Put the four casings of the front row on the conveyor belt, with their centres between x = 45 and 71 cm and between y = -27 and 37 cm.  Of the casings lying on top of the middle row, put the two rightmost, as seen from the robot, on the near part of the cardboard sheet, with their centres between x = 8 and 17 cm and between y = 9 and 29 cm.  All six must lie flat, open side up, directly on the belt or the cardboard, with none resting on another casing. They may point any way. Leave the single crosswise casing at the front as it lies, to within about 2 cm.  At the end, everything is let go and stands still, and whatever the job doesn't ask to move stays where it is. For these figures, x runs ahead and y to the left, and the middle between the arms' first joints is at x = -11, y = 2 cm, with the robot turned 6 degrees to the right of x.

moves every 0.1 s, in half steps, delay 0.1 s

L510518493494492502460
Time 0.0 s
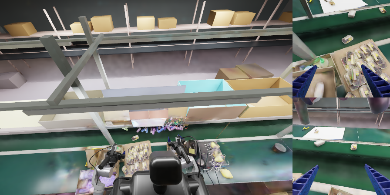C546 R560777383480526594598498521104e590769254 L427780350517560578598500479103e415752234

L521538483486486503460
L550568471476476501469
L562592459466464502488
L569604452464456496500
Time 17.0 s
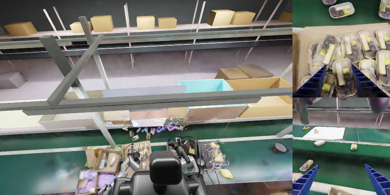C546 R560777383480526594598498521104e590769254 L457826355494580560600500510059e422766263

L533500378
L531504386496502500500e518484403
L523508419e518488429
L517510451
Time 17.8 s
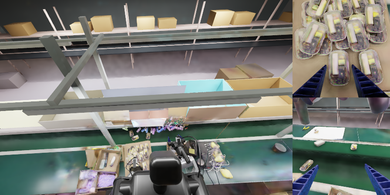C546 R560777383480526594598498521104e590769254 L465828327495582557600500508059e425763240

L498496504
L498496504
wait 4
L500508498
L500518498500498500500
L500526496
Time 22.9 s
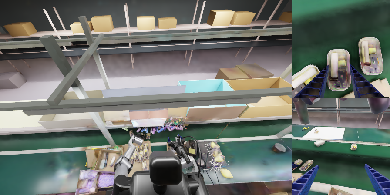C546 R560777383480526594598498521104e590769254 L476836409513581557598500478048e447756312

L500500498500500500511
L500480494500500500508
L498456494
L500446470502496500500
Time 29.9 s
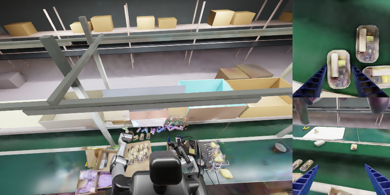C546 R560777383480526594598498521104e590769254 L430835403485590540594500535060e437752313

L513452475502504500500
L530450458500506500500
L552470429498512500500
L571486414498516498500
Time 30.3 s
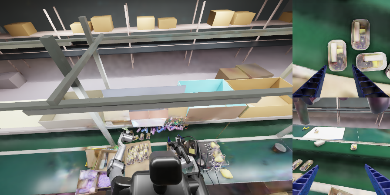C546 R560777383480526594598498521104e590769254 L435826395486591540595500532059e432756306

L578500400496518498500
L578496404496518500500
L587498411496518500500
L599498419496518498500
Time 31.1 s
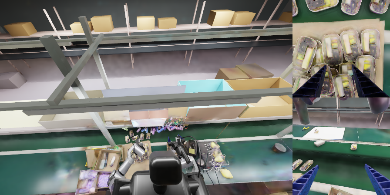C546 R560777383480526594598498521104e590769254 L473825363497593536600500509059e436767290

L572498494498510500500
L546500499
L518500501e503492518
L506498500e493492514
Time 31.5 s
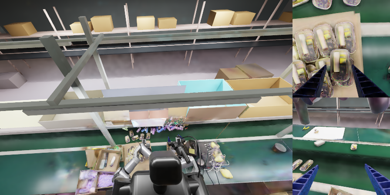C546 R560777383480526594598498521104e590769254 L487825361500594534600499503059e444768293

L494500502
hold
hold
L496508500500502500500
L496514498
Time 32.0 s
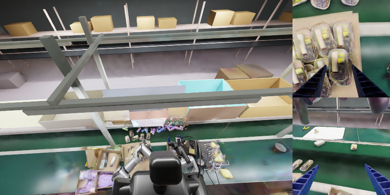C546 R560777383480526594598498521104e590769254 L487825361500594535600499503059e443767294

L496522494
L498524496e488494505
L498522498e487492509
L496516502
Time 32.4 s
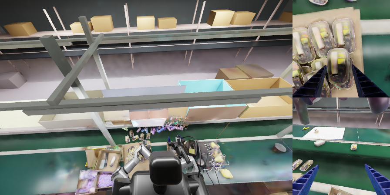C546 R560777383480526594598498521104e590769254 L487829361500594535600499502059e441767294

L500508500
hold
hold
hold
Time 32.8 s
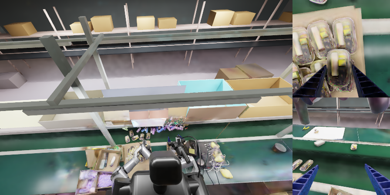C546 R560777383480526594598498521104e590769254 L487830361500594535600499502059e441767295

L498500500500500502473
L496500500500500502473
L498498502500500500485
L498498502500500500485
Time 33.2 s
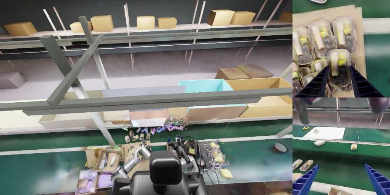C546 R560777383480526594598498521104e590769254 L487831361499594534600500502048e441767295

L500498500500500500485
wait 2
L502480492
L501464482
L508468436
L508482392
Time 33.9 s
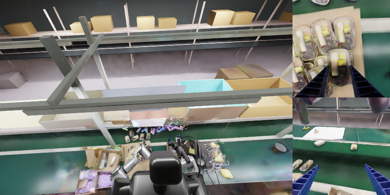C546 R560777383480526594598498521104e590769254 L487826357499594535600501502048e439767293

L499496368
L486500367e449506417
L464514388e437494418
L449524411
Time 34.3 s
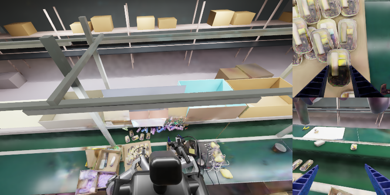C546 R560777383480526594598498521104e590769254 L484825333499594535600500502048e432769279

L461534442
L486540461
L497532478
L495524484
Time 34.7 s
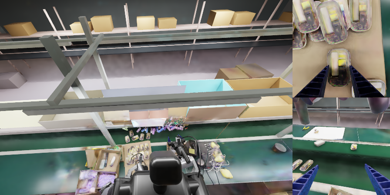C546 R560777383480526594598498521104e590769254 L479831322500594535600500502048e424767268

L496512492
L496506496
hold
hold
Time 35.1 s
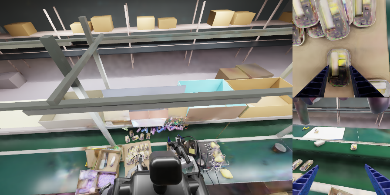C546 R560777383480526594598498521104e590769254 L478833321499594535600500502048e423767266

hold
L500500498500500500514
L500500498500500500511
L500482500500500500508
L500464502
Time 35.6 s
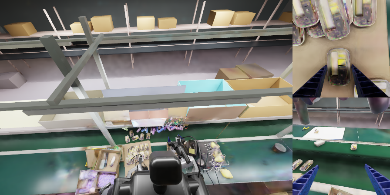C546 R560777383480526594598498521104e590769254 L478833321499594534600500502058e424767267

L498458540500488498500
L494462572500478500500
L490474600502472500500
L490490604502468500500
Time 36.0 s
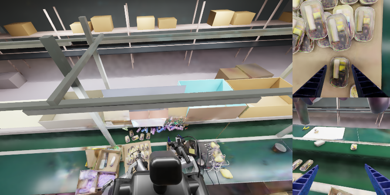C546 R560777383480526594598498521104e590769254 L477826330496594534599500512058e427768273

L489496580502474500500
L495498550500484500500
L497500522498492500500
L500498508
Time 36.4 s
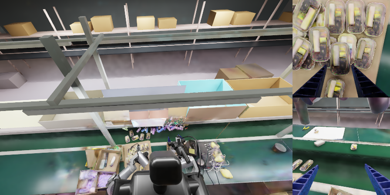C546 R560777383480526594598498521104e590769254 L475825344490594533596500528058e433769282

hold
hold
hold
L505506490
L509514480500502500500
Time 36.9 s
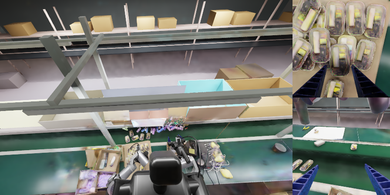C546 R560777383480526594598498521104e590769254 L475825345490594533596500529058e434769282

L509522484
L504522494
L500520498
L500516498
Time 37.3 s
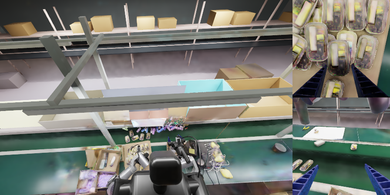C546 R560777383480526594598498521104e590769254 L476829343491594533596500528058e434770281

L500510498
L500504498e492496504
Le494496504
hold
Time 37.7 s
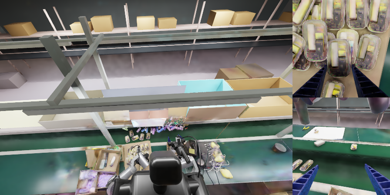C546 R560777383480526594598498521104e590769254 L476831342490594533596500528058e433770280

hold
hold
L502500500500502500474
L502498500500502500474
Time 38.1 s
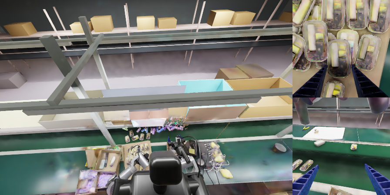C546 R560777383480526594598498521104e590769254 L476831342490594533596500528053e433769281

L500498500500500500485
L500500500500500500486
L500500500500500500486
hold
L498484496
L495468490
L474468460
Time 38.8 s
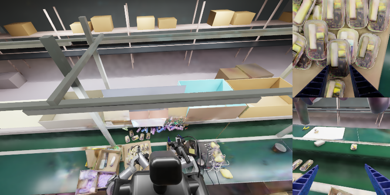C546 R560777383480526594598498521104e590769254 L476829341490594532596500527048e432769279

L456478429
L443492403
L442500395
L449520409
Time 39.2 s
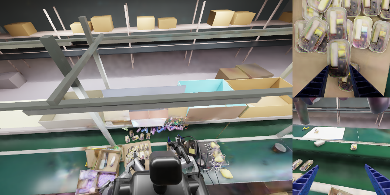C546 R560777383480526594598498521104e590769254 L466825327490594533596500527048e423766268

L460534426
L475536452
L486534471
L491524487
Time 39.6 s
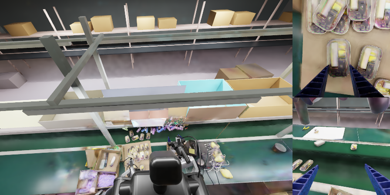C546 R560777383480526594598498521104e590769254 L460831314491594533596500527048e414760255

L491518487
L494508494
L496504496
hold
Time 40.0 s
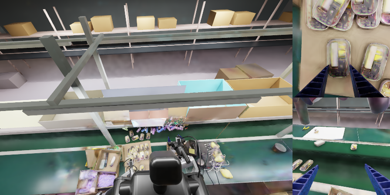C546 R560777383480526594598498521104e590769254 L459833313491594533596500527048e414759253

hold
L498502500500500500514
L498500500500500500512
L498484498500500500509
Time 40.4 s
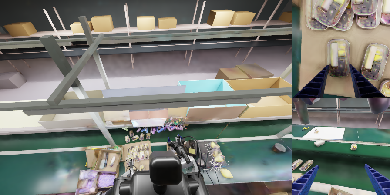C546 R560777383480526594598498521104e590769254 L459833313491594533596500527054e414759253

L498468498
L499442520
L496424540
L494422562
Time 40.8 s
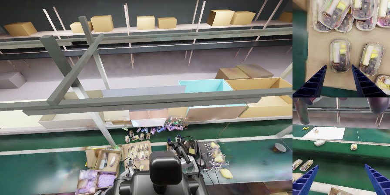C546 R560777383480526594598498521104e590769254 L458825314491594531596500528059e413759256

L494432568
L497450556
L498466538
L501484516
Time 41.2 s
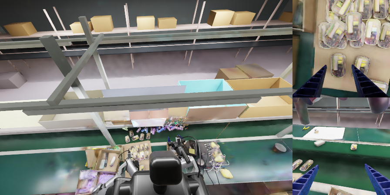C546 R560777383480526594598498521104e590769254 L456814325490594532596500528059e413760266

L502494508e493494514
L504498502e493494510
hold
hold
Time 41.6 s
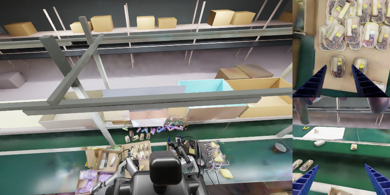C546 R560777383480526594598498521104e590769254 L456812326491594533596500527059e412759269

hold
hold
hold
hold
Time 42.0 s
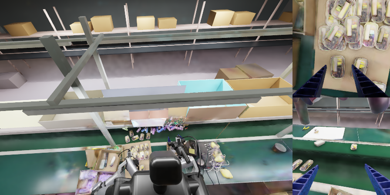C546 R560777383480526594598498521104e590769254 L456812326491594533596500527059e412759269

hold
hold
hold
hold
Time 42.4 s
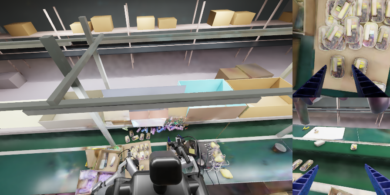C546 R560777383480526594598498521104e590769254 L456812326491594533596500527059e412759269

hold
hold
hold
hold
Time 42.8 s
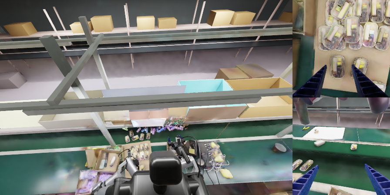C546 R560777383480526594598498521104e590769254 L456812326491594533596500527059e412759269

done
